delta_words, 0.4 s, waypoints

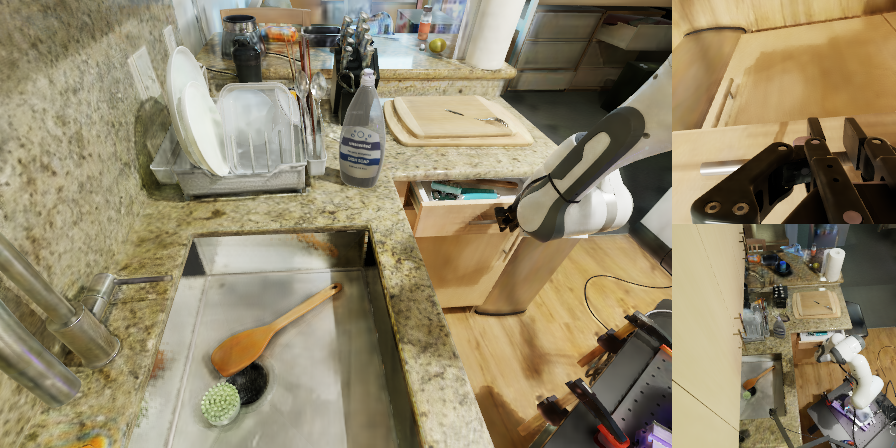R 479 592 634, 4 93 36, -100 3 5, 22. Camera 670, 2 68 73, 100 -3 0

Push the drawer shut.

R left 11 down 8 away 109 tipaway 16 cw 5 close 1
